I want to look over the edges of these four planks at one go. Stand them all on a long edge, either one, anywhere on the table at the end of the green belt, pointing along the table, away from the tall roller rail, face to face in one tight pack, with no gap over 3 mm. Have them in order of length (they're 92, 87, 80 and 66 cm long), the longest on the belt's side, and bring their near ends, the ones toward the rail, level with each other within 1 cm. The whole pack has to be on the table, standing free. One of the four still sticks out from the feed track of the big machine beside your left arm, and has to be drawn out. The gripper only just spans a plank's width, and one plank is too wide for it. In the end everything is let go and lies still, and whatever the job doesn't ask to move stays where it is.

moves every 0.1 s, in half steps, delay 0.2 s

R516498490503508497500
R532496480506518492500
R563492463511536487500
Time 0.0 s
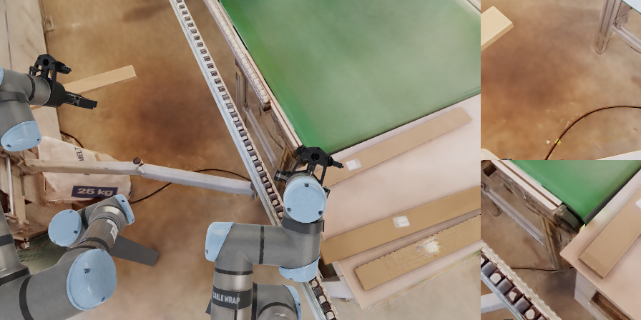C566 R546695318518587545592501460087 L377693386518587546593500463088

R589488447516550482500
R617484429523566476500
R639480416526578472500
R649478407530584469500
R655478404530588469500
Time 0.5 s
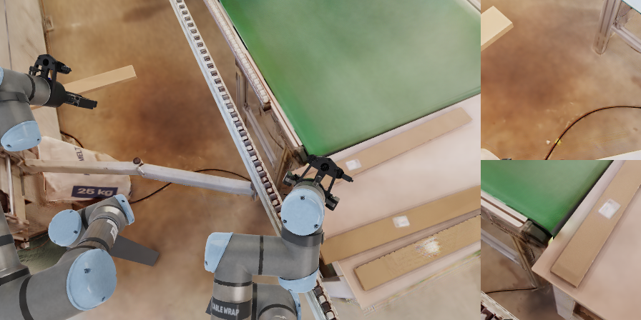C566 R558693311536582545580498440087 L377693386518587546593500463088

R640478411528580471500
R622480421525570474500
R593484440518554480500
R568488454513540485500
R543492472508524490500
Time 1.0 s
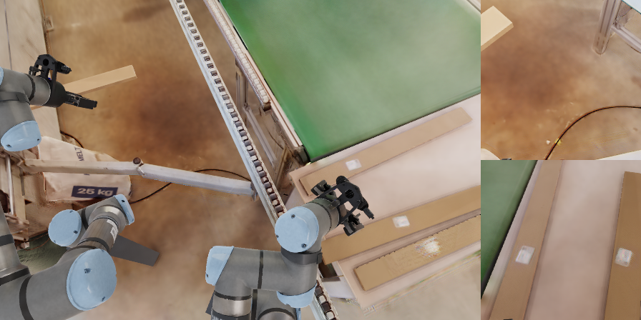C566 R579690298564568535549498413087 L377693386518587546593500463088

R525496482505514495500
R514500491503508497500
R507500496
R504502499
R502500500
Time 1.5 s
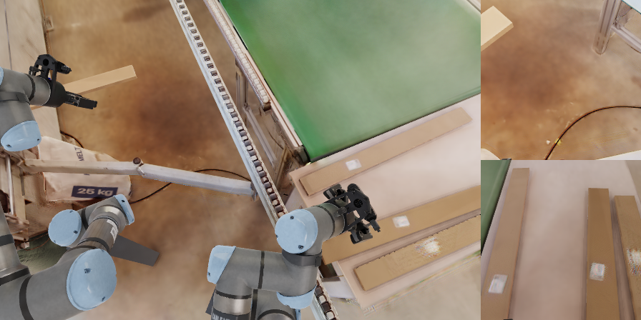C566 R584689295570564530540500408087 L377693386518587546593500463088

hold
hold
hold
R524522499501510506500
R547544500504518509500
R586580499506534519500
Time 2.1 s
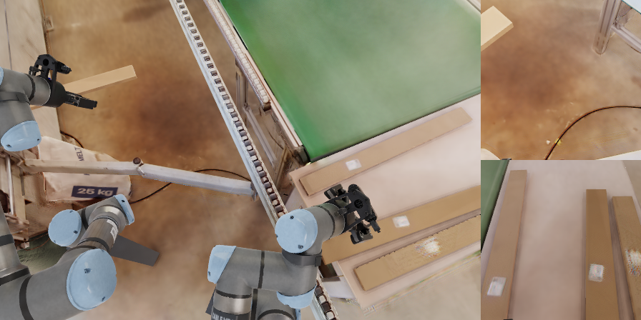C566 R584690294571564530538500408087 L377693386518587546593500463088

R616608498510546524500
R639630498512556528500
R653644496513562530500
R661650495515566531500
R663652494516568533500
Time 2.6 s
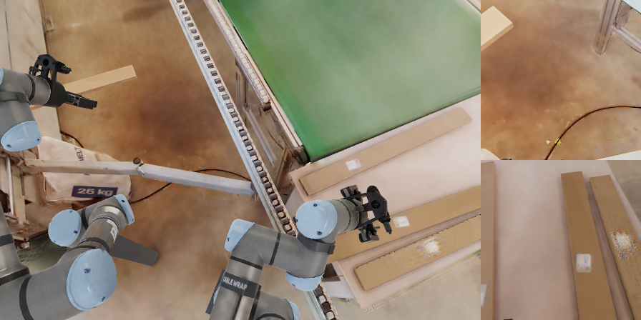C566 R599703295568571517518507402087 L377693386518587546593500463088

R665652494516568533500
R665652496516568533500
R665654496516568533500
R666654498516570533500
R666654498516570533500
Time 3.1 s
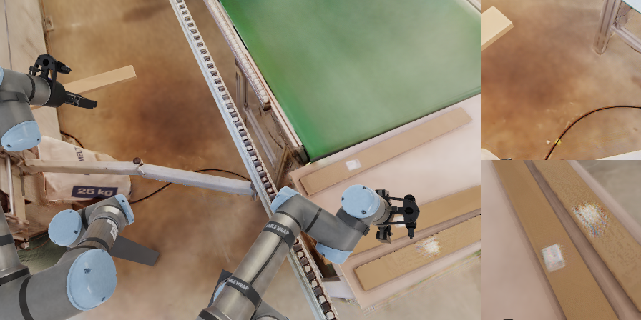C566 R624726294558581500481514403087 L377693386518587546593500463088

R666654498516570533500
R664654498514568534500
R664654498514568534500
R664654498514568534500
R664654498514568534500
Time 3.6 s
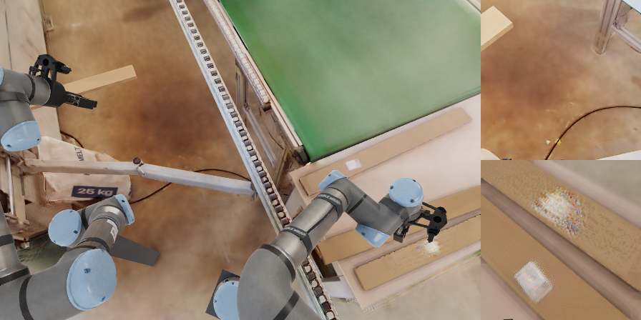C566 R648749294541591489445515418087 L377693386518587546593500463088

R664654498516570533500
R662654499516570533500
R656648500515566531500
R648642500513562530500
R619614500510550524500
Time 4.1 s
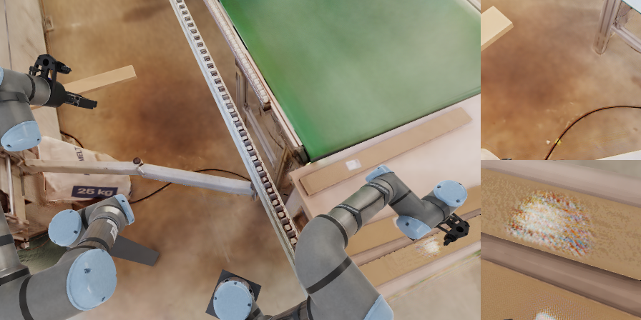C566 R673772294519597485418508444087 L377693386518587546593500463088

R592590500508540519500
R559558499505526513500
R535534500504516507500
R518518500503508503500
R511508502
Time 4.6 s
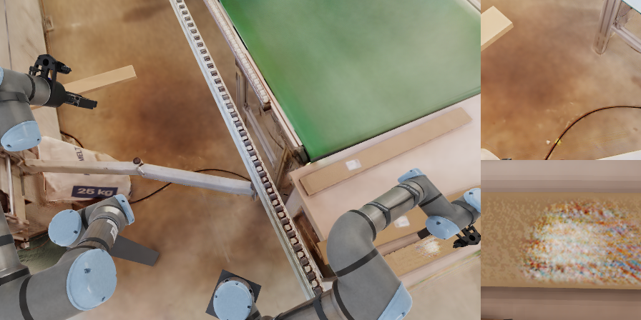C566 R688787294506599486407500463087 L377693386518587546593500463088

R504502501
hold
hold
hold
hold
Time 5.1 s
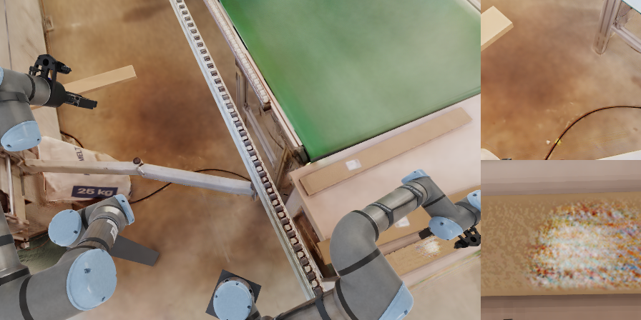C566 R689788294505599487406500465087 L377693386518587546593500463088

R500518500
R500538502
R500556502
R498572500
R498568500
R498560500
R503544485
R510528471
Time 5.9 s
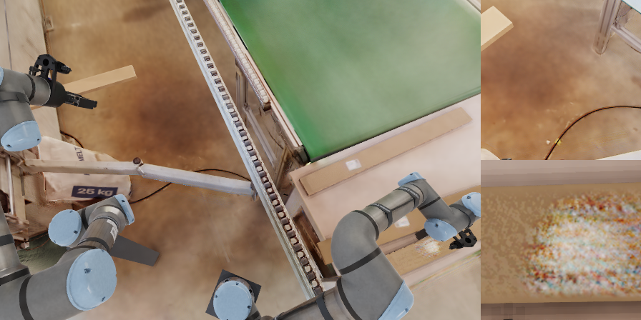C566 R689796294505599487406500465087 L377693386518587546593500463088

R517518447498496500500
R525510429498494500500
R530506415498492500500
R533504409500492500500
R531502419500494500500
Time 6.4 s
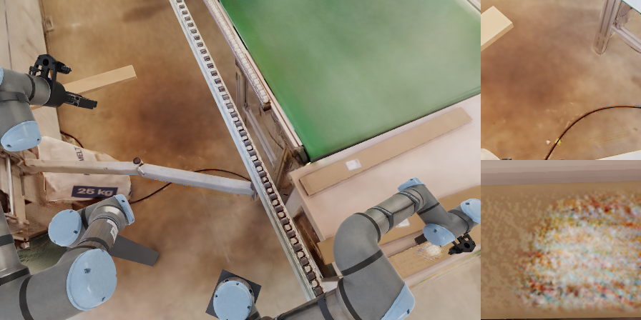C566 R691799288505599487407500464087 L377693386518587546593500463088

R527500430
R518500453
R511500469
R506500482
R504500491
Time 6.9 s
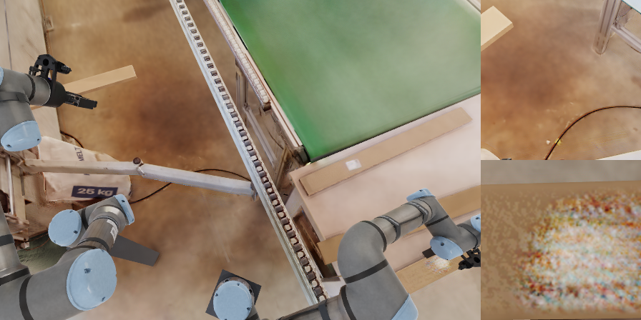C566 R695799278505599487408500461087 L377693386518587546593500463088

R501500496
hold
hold
hold
hold
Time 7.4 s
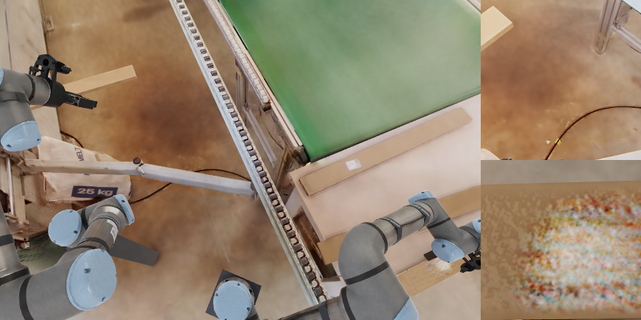C566 R696799276505599487408500461087 L377693386518587546593500463088

R498468502502496500500
R497434507503494497500
R506428490516478488500
R513428477528462479500
R523444456544442468500
R530458442554428459500
R534464433559418454500
R535466427563414451500
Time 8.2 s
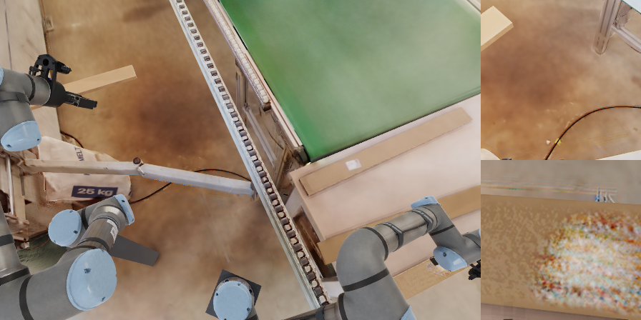C566 R698791273515599502417514447087 L377693386518587546593500463088

R536466424564410449500
R536466422566410448500
R531476429568410448500
R526488435568410448500
R520502452568412448460
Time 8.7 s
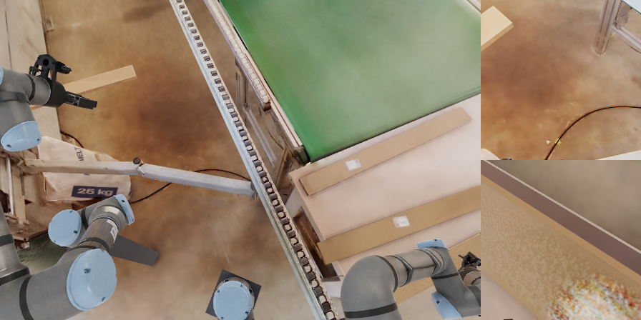C566 R703787262527586544454552428087 L377693386518587546593500463088

R513518468566414448460
R506528482561422453460
R502532491554432459490
R501526496542448468466
R500520498532462476481
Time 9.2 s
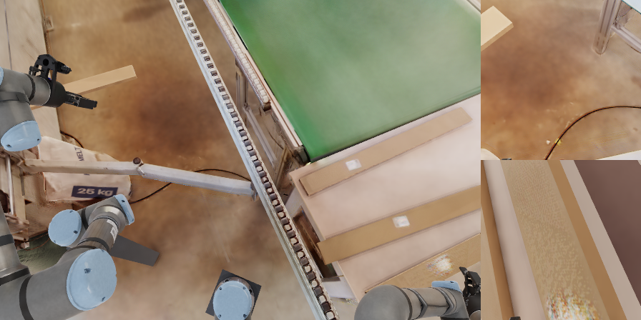C566 R705789257517559579502580440065 L377693386518587546593500463088

R500512498521476485494
R500508500512486491500
R500504500507494496500
hold
hold
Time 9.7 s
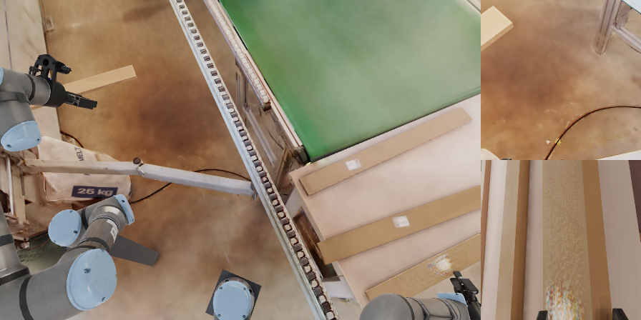C566 R705792257508546588519586453046 L377693386518587546593500463088

hold
hold
hold
R500508502
R499516504
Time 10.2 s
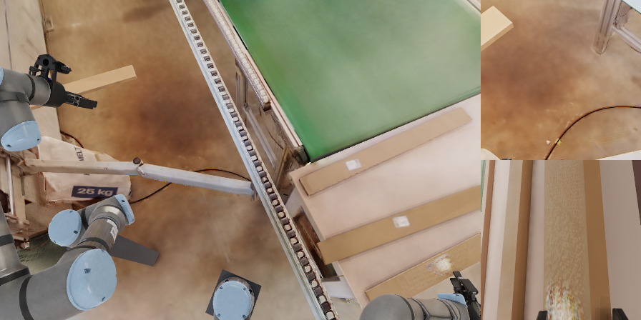C566 R705792257508545589519587454046 L377693386518587546593500463088

R492526520
R487532534
R481534543
R478534550
R482526539
R488518527
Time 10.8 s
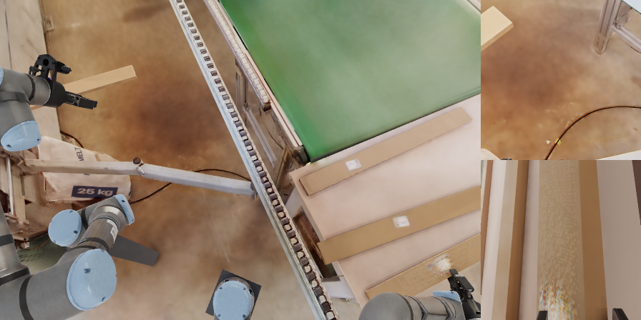C566 R704796260508545589519587454046 L377693386518587546593500463088

R490492521
R492466518
R493452516
R495438515
R496448511500500498460
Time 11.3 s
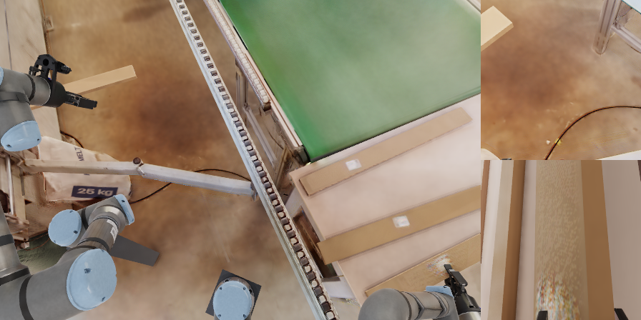C566 R702796264508545589519587454046 L377693386518587546593500463088

R498460509500500498460
R497472507500500498460
R499478504
R499464504500500500462
R499446504500500500476
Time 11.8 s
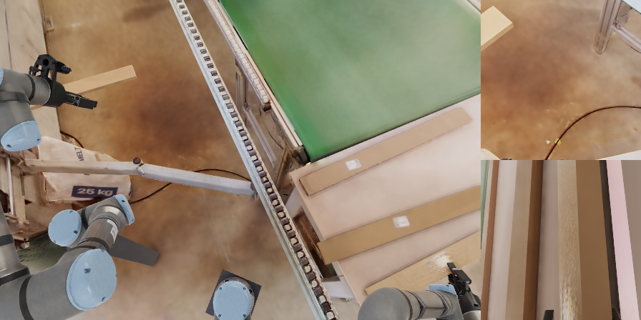C566 R702791265508545589519587454024 L377693386518587546593500463088

R498452502500500500480
R501456504500500500480
R501470504500500498480
R501480504
R501486504
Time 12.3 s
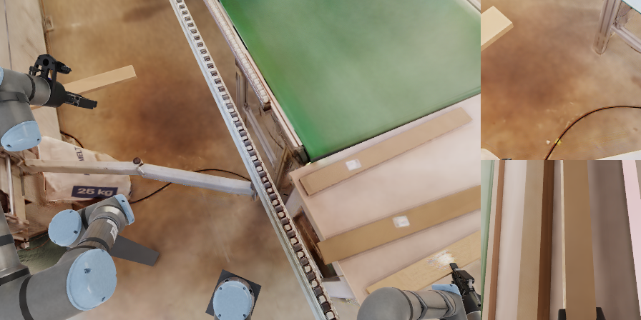C566 R702786265508545589519587454019 L377693386518587546593500463088

R498488502
R498490502
R498494502
hold
hold
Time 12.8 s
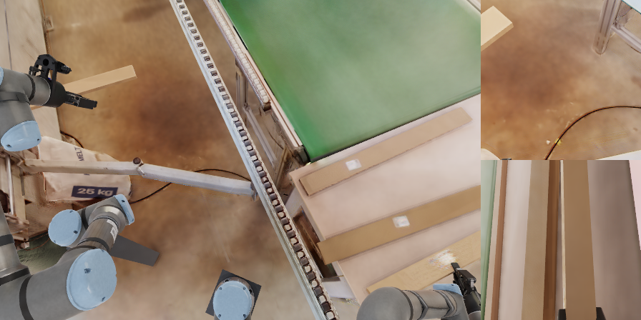C566 R702784265509545589519587454019 L377693386518587546593500463088

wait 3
R490494519489500496490
R480484539480500492490
R462466578462500484490
R446450608446500477490
R432438636432500472490
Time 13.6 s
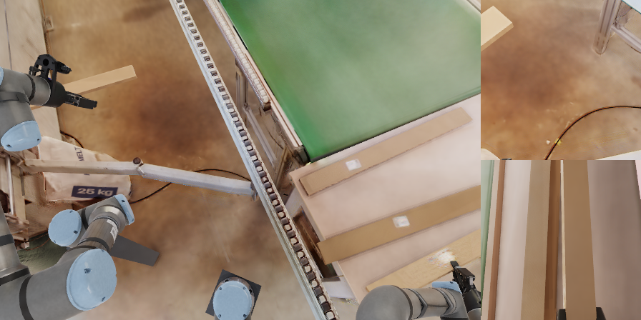C566 R700783268510550586521584449019 L377693386518587546593500463088

R422428655423500468490
R416430666418500465490
R412434674418500463490
R409448678418500463490
R406458683420500465490
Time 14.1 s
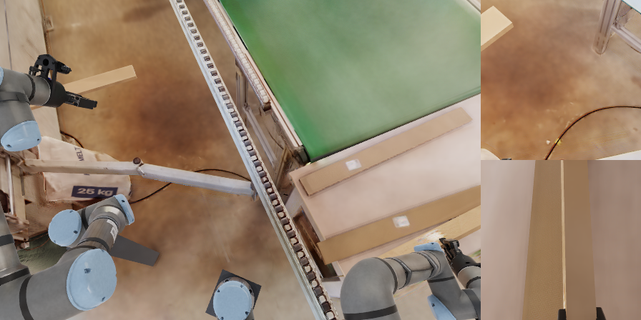C566 R690774291518576562532555423019 L377693386518587546593500463088

R404472685425500466490
R405482687427500465490
R405512681436500471490
R408542676445500475490
R423566649463500482490
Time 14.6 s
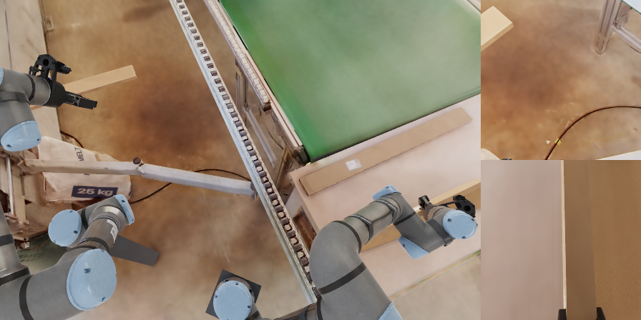C566 R676770319533590528539514409019 L377693386518587546593500463088

R437584623477500489490
R455586584486500493490
R473576553493500497490
R484554528
R493536514
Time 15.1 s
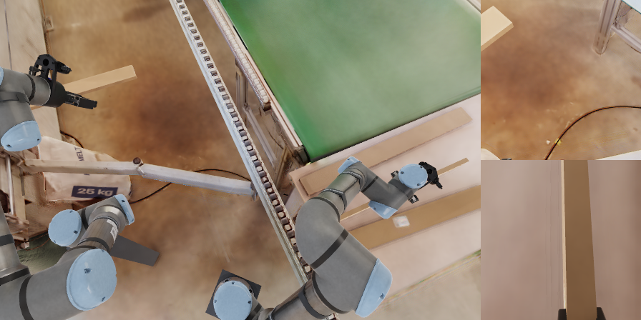C566 R666779338540591514539497408019 L377693386518587546593500463088

R497522505
R498514502
R500510500
R500508500
R500506500
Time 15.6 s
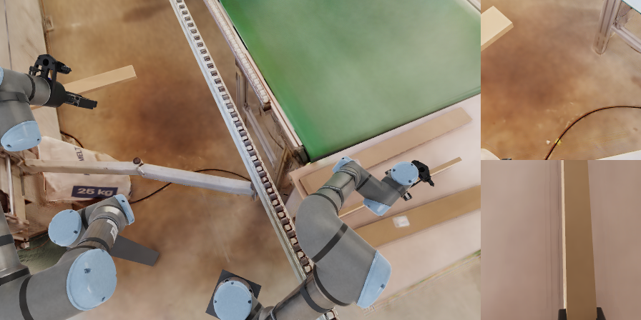C566 R665783340540591514539497408019 L377693386518587546593500463088

hold
hold
hold
hold
R500498498500500500514
R500496498500500500507
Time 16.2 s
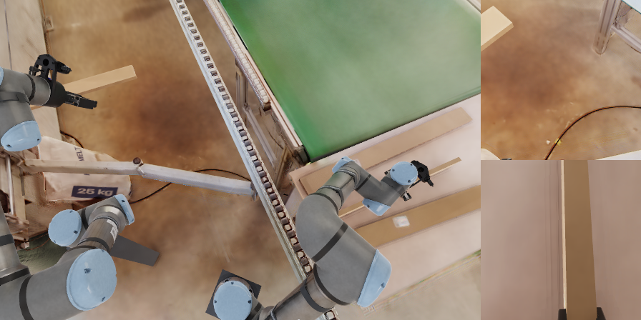C566 R665784340540591513539496408019 L377693386518587546593500463088

R500464498500500500507
R500430498500502500507
R506426488503524503507
R513428483506546507500
R516452472509572512500
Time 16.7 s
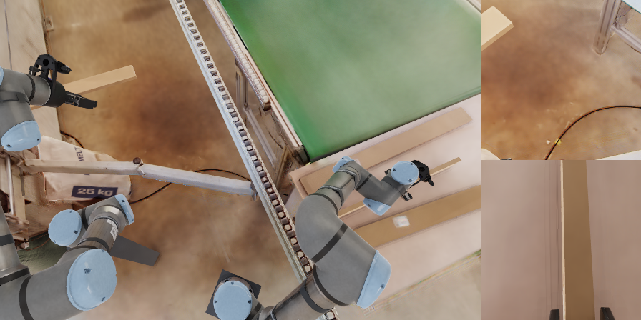C566 R665780340540591513538496408026 L377693386518587546593500463088

R521474465510592516500
R523490458512606518500
R526502453512614518500
R526512451511618520500
R526514451511618520500
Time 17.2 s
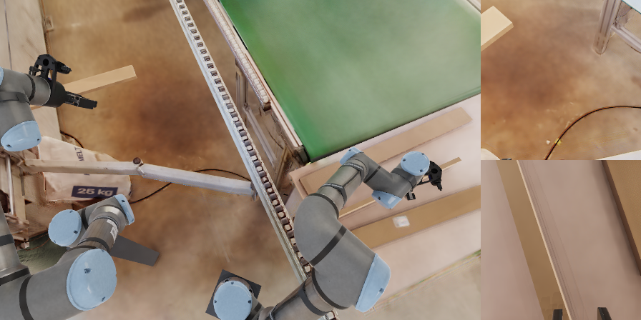C566 R667775335536593501497502400026 L377693386518587546593500463088

R526514451511620520540
R524514450511620520540
R524516452513618520540
R522516452513616520540
R518528461510606518540
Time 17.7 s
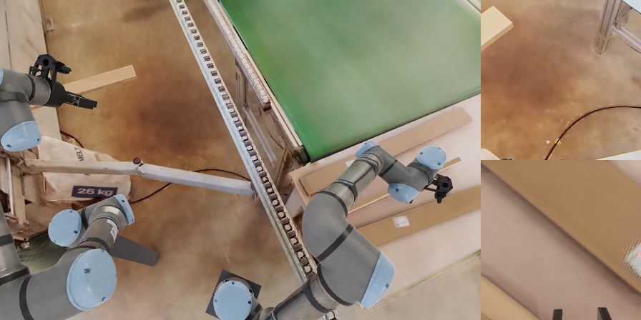C566 R671777328522597488439504421034 L377693386518587546593500463088

R515540468510594516539
R510544479507574513525
R505546487506556509521
R504534491503538505517
R503522495503522503507
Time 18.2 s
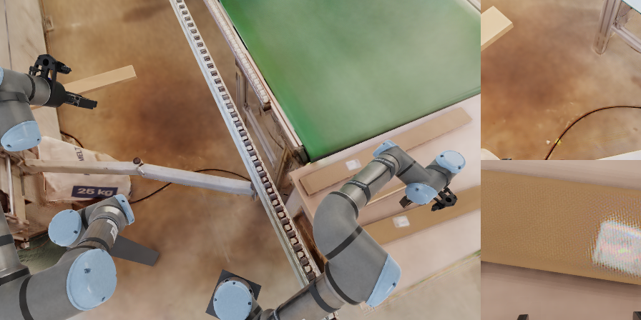C566 R673782324507599486409501459080 L377693386518587546593500463088

R501512496500512502500
R502506498500506502500
hold
hold
hold
